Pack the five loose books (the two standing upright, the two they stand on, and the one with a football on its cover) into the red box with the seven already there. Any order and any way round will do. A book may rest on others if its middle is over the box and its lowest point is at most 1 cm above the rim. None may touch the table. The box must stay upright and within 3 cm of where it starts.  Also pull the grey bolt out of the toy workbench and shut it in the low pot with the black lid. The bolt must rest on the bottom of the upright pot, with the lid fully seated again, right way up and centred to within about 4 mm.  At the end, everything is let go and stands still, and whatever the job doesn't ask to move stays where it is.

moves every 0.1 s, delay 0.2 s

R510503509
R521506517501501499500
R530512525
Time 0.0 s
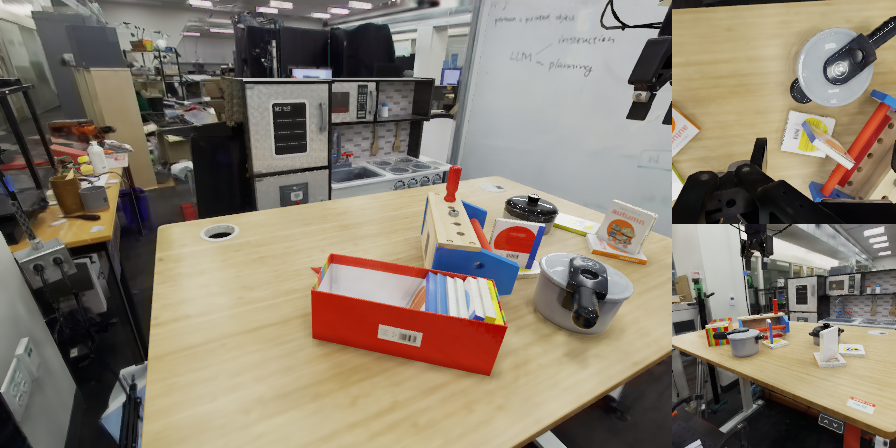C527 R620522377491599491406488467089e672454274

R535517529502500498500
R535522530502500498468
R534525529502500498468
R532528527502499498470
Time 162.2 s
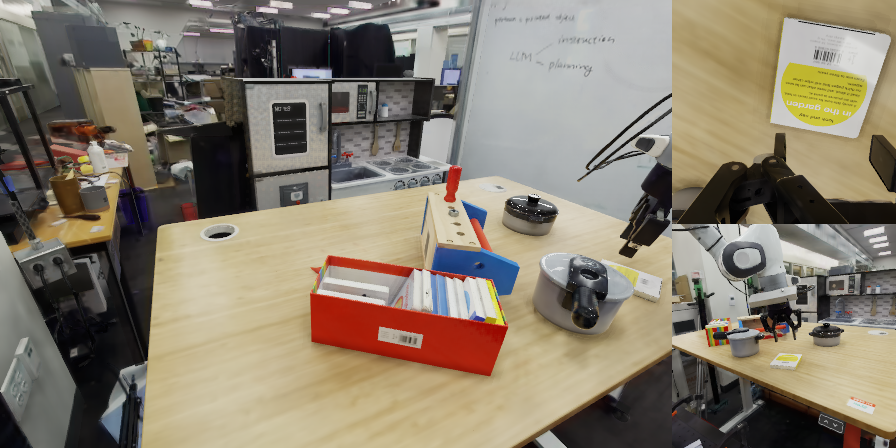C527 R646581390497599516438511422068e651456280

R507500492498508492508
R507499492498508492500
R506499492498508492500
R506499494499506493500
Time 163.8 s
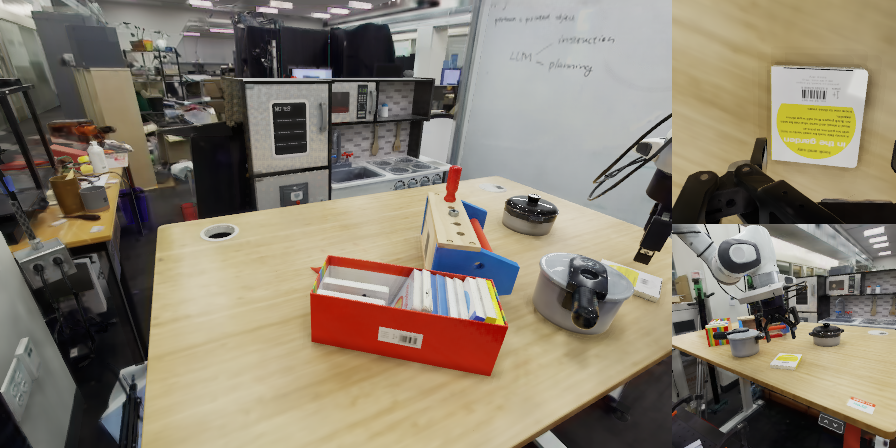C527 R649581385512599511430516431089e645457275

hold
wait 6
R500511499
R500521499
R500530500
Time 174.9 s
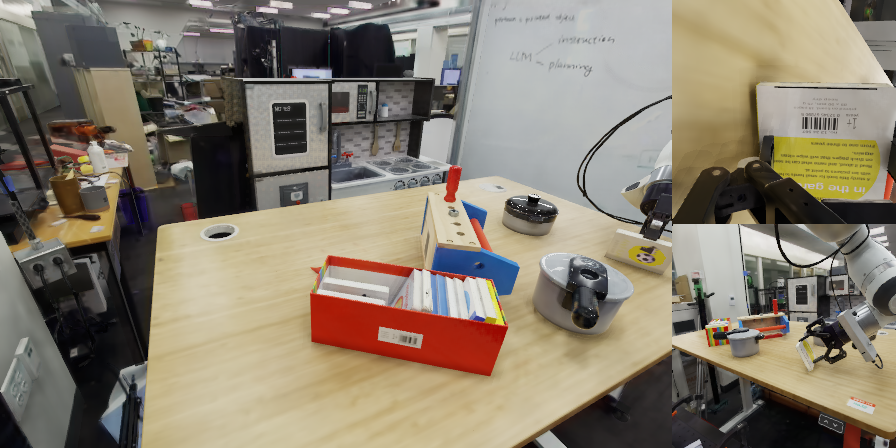C527 R663588397440553440461415464079e715498332

R499507505
R499509504
R499508505501500501495
R499507505501500502495
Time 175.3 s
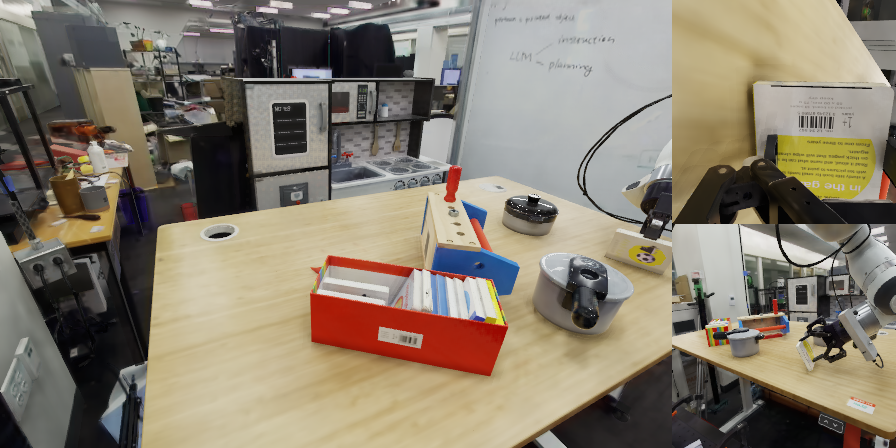C527 R664587397440553440461415464074e715498333

R499507505
R499509505500500502500
R500508505500499502495
R500507506500499501495
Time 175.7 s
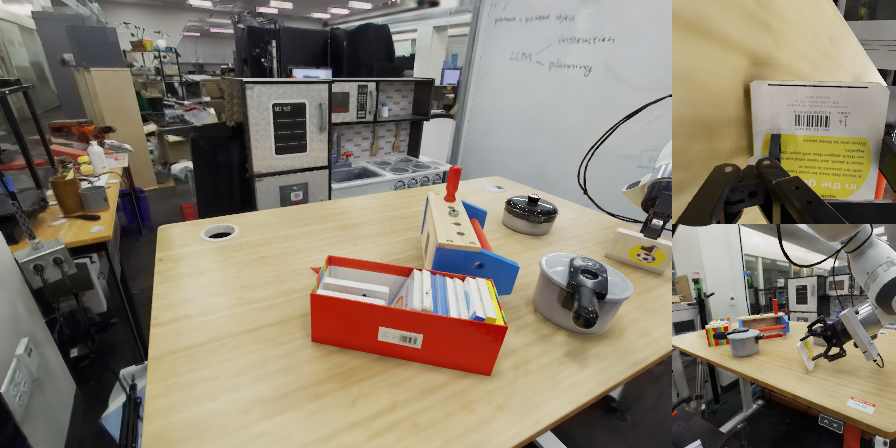C527 R664586398439551440462414465070e716498333

R500507506
R500509505501500501500
R500508506501500501495
R501507506501500501495
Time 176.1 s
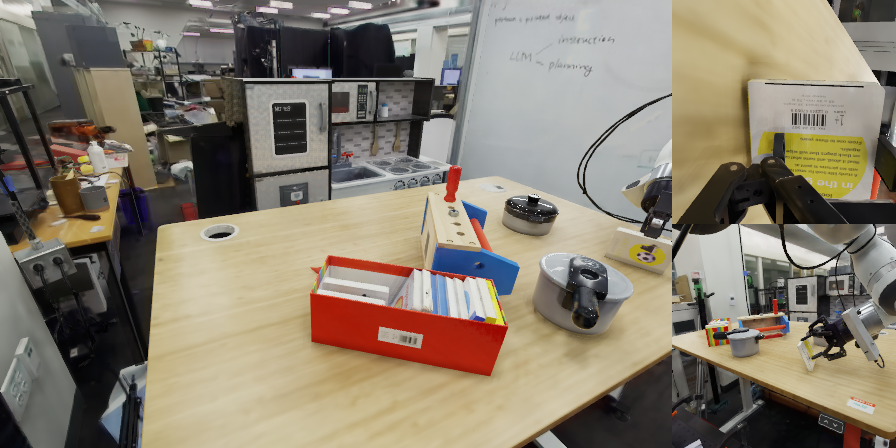C527 R664585398439550439464413466065e716500334

R501507507500500501500
R501509506
R501508507
R502507508
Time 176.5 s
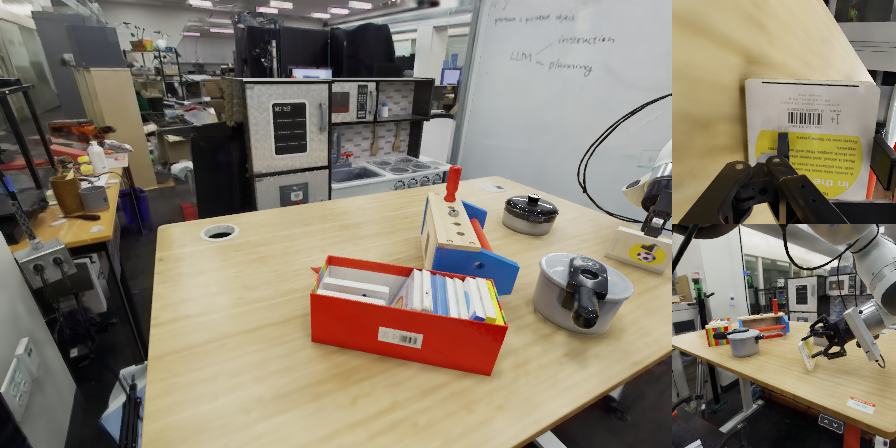C527 R664585398438548438465412467060e716501334

R503506508501501500495
R503505509
R505505510
R507507512
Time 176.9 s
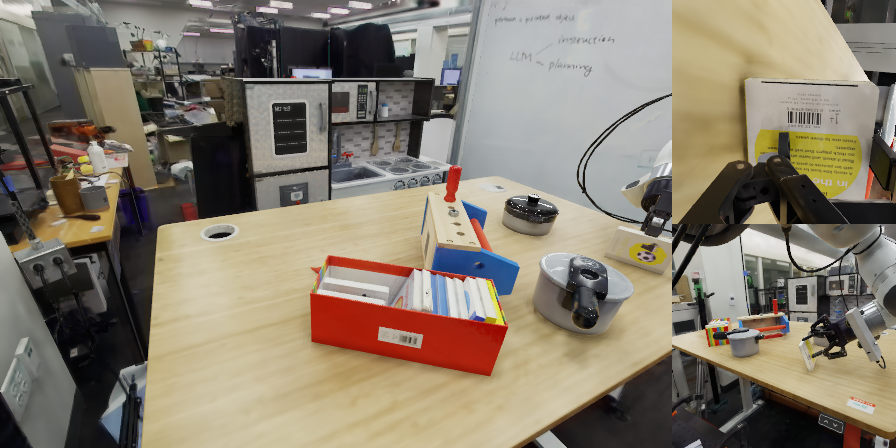C527 R665584399438547437466412468057e716502335

R507507513
R507507513
R507507513
R507506513
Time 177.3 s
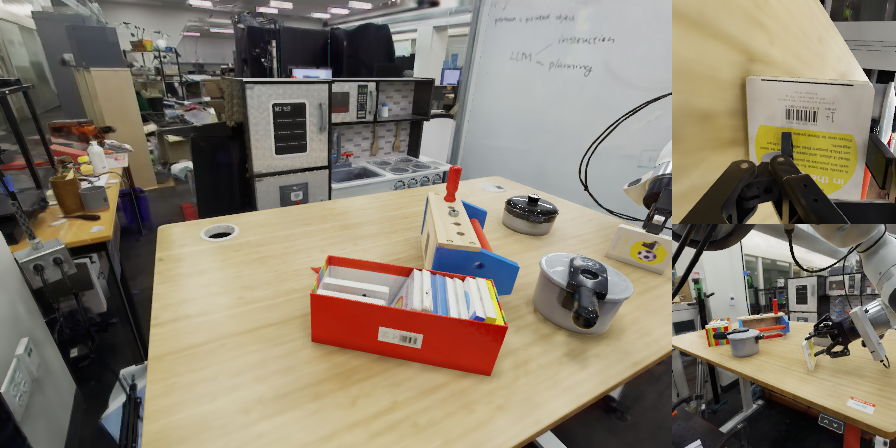C527 R667583400437547438466411468055e716503336

R507506513
R507506513
R505506511
R504506510
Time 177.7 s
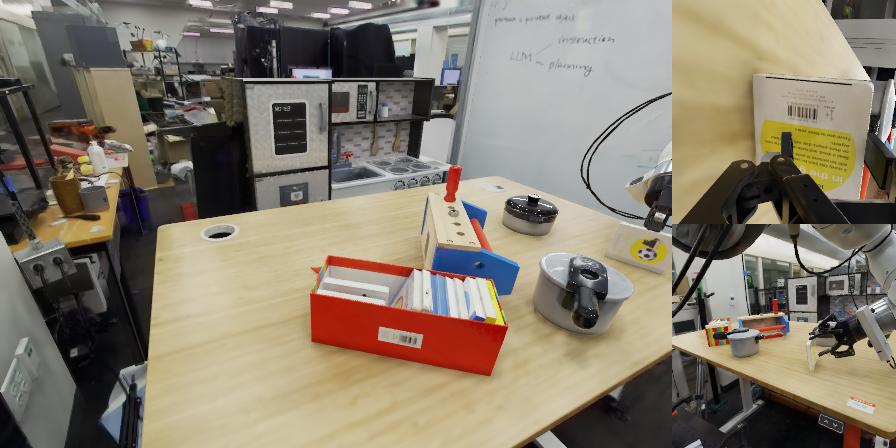C527 R669583403436547439466411468055e715505337

R501505507
R500504506
R499501505
R499497504
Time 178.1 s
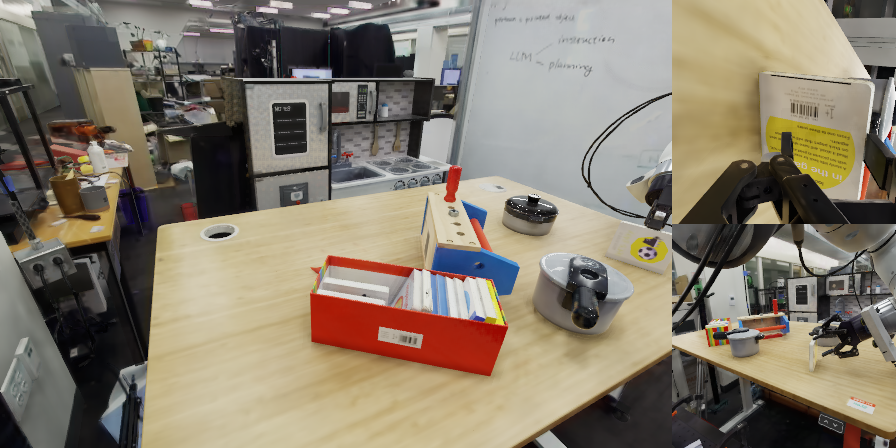C527 R671583405436546439466411468055e715506338

R498491504
R497484503
R497474502
R496464501
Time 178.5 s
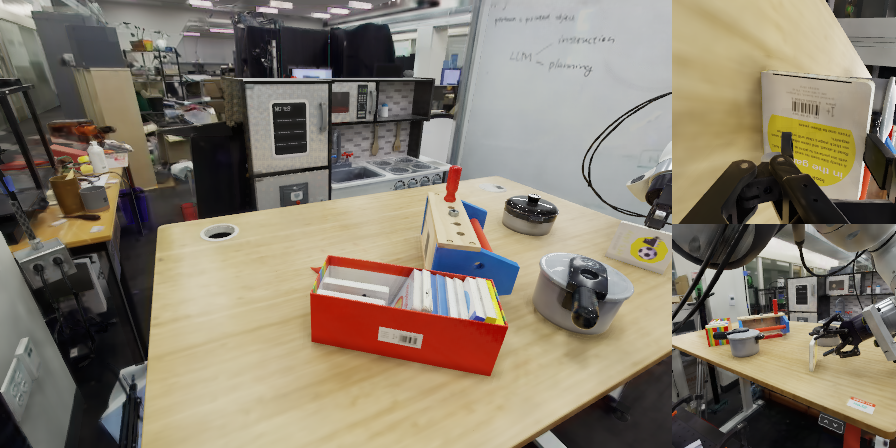C527 R671583405436547439466412468055e715506338

R496458502506499494505
R496454502511499488505
R495461499515500484500
R494473494518500480500
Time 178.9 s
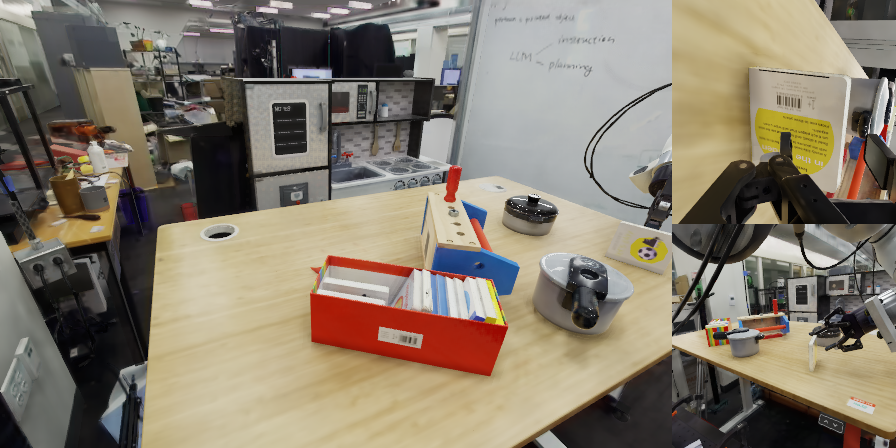C527 R672576407438549440465413465058e714503337

R494487488518500478500
R494496483518499477500
R495502481518499477500
R496505480519499477500
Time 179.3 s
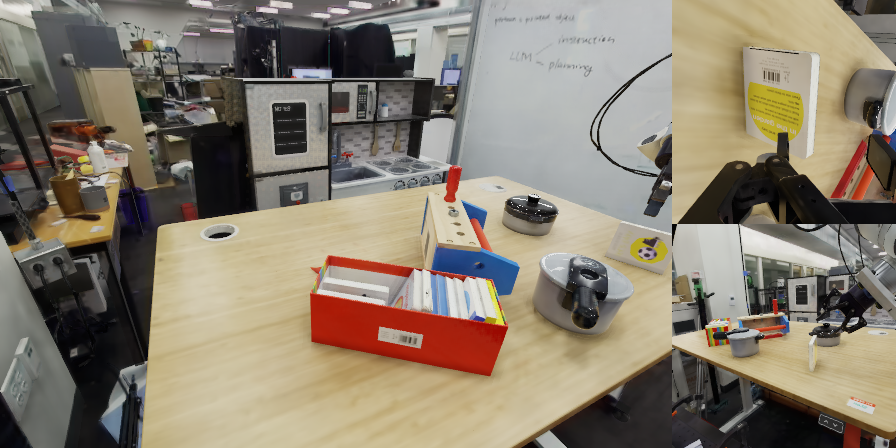C527 R671568410446568450452426452060e710489330

R497506479519498477500
R499506478520498476500
R501506478520498476500
R502506479520498475500
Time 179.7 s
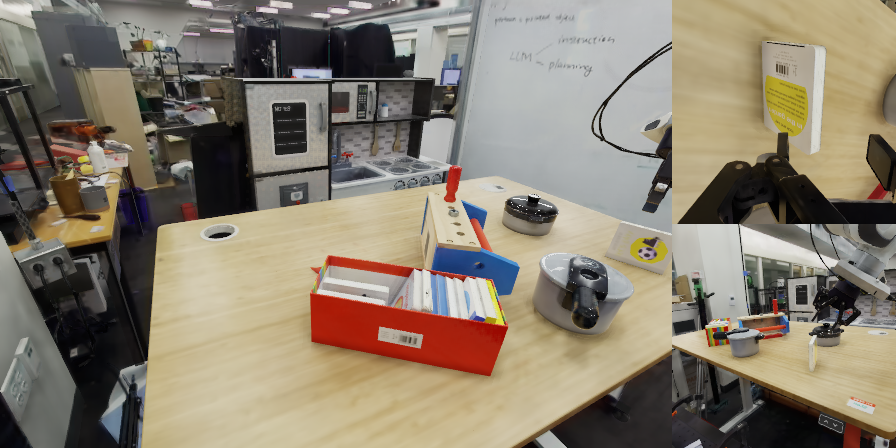C527 R668568409459584464440446442060e702474320

R502507479519499476500
R502508479519499476500
R505510480519500475500
R509511482519500474500
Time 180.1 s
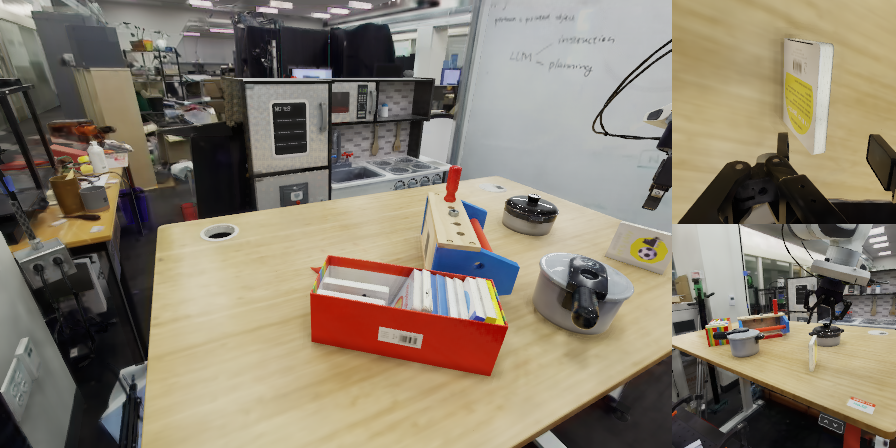C527 R666568408476595482432470433060e687462308

R513509483514500479500
R514507485508500484500
R512504489505500490500
R508503494503500495500
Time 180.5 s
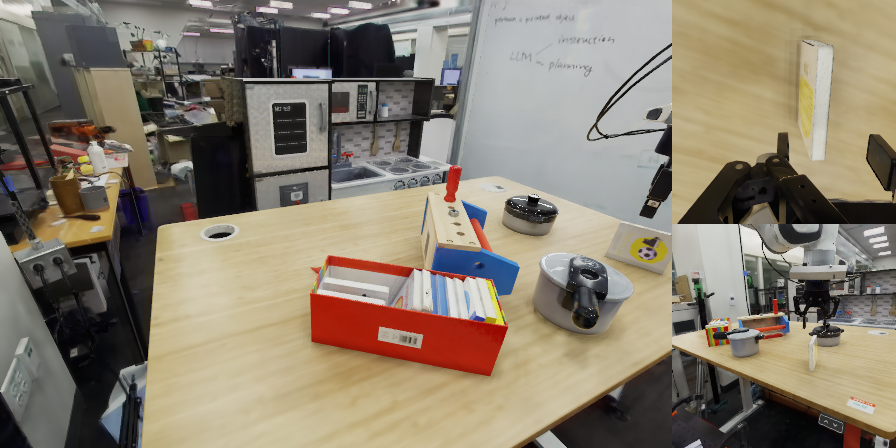C527 R666570406493600497429493430060e666457298

R504504497503500498500
R503504497
R503503497
R502501497
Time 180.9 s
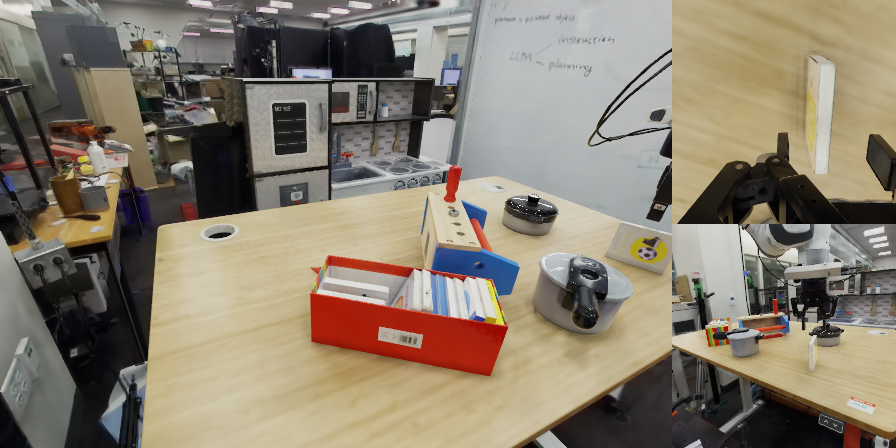C527 R668571404498600499428498430060e659456295

hold
hold
hold
R498500501
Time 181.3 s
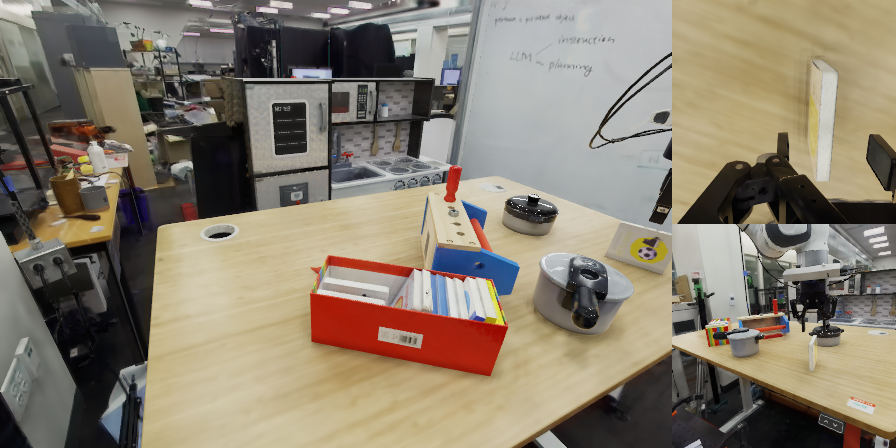C527 R669571403500600500428500430060e656456294

R499501501
hold
hold
R498501501
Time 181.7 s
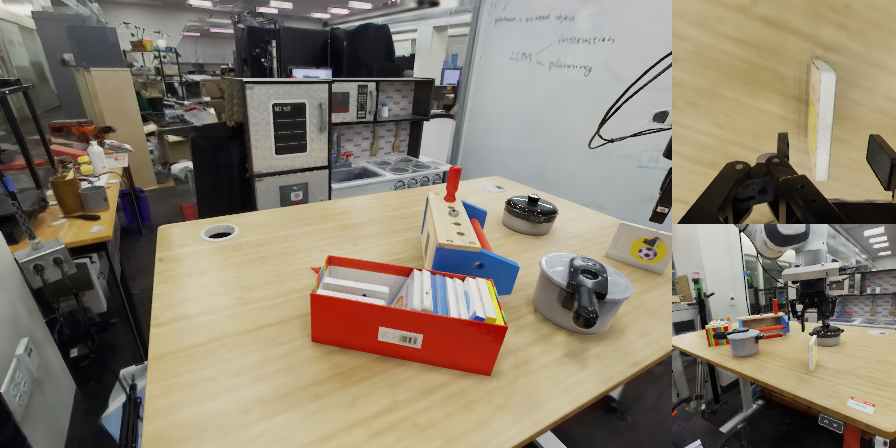C527 R668571403501600501428501430060e655456294

R498501501
R498501501
R498501501
R499501501
R499500501
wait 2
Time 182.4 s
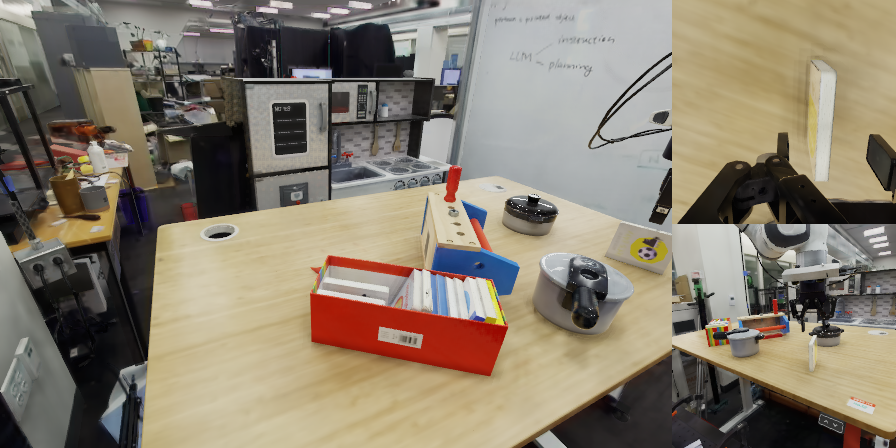C527 R668571403500600500428500430060e655456294

hold
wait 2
R499508500500499499490
R499517499500497500490
R499523499499498500493
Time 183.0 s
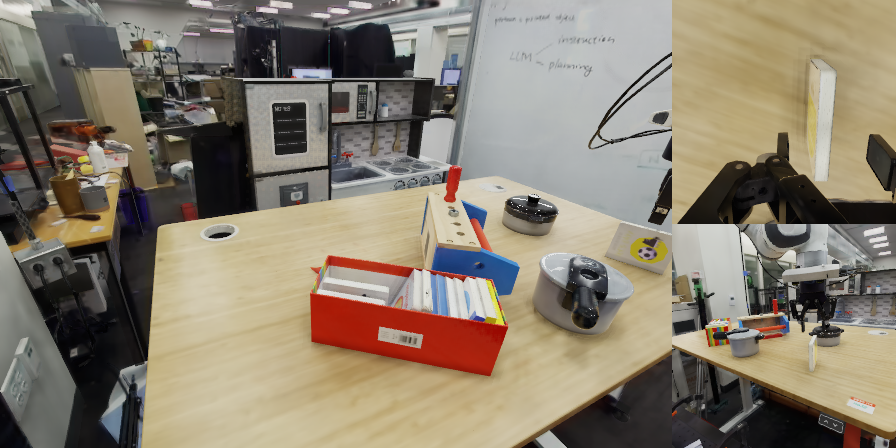C527 R668571403499600501428500430059e656456295

R500526497
R501523498
R500520499
R500514499500501500486
